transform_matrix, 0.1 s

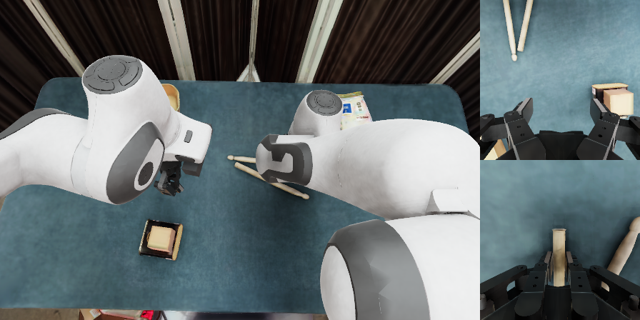R 537 -226 24, 0 1 -100, -99 11 0, 16. L 437 55 227, -2 -8 -100, -98 22 0, 70. Camera 223 -67 837, 37 0 -93, 1 -100 1
right matrix: -0.107 -0.994 -0.001 0.537 -0.994 0.107 0.015 -0.226 -0.014 0.003 -1.000 0.024; gripper: 0.016
left matrix: -0.218 -0.976 -0.019 0.437 -0.972 0.219 -0.082 0.055 0.085 0.001 -0.996 0.227; gripper: 0.070

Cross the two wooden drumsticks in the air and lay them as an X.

right matrix: -0.108 -0.994 -0.004 0.516 -0.994 0.108 0.015 -0.228 -0.014 0.005 -1.000 0.060; gripper: 0.000
left matrix: -0.276 -0.961 -0.033 0.467 -0.956 0.278 -0.099 0.002 0.104 0.004 -0.995 0.205; gripper: 0.062
